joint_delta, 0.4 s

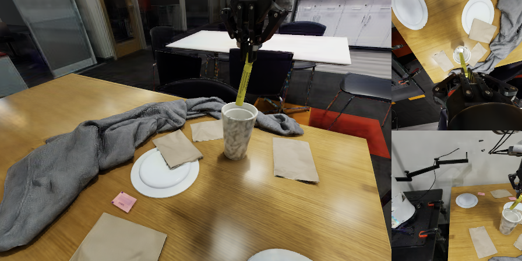R joints 4 19 -9 -117 -5 134 107, 584 -69 278, -3 -10 -99, 94 -33 0, 17. Camera 483 348 396, 40 -69 -60, -88 -47 -5

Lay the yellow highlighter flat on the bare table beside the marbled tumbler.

R478472513453562533447483
